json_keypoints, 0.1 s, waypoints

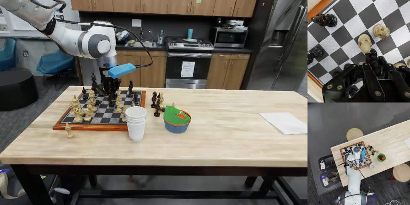R 615 -109 66, 0 -1 -100, -92 39 0, 25. Camera -68 -456 467, 85 16 -49, 21 -98 3
{"arm": {"points": [615.4, -108.0, 186.0, 635.9, -117.7, 66.0, 594.3, -99.9, 66.0]}}

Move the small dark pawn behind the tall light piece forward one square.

{"arm": {"points": [609.9, -108.1, 186.1, 619.9, -112.0, 66.1, 601.0, -103.8, 66.0]}}
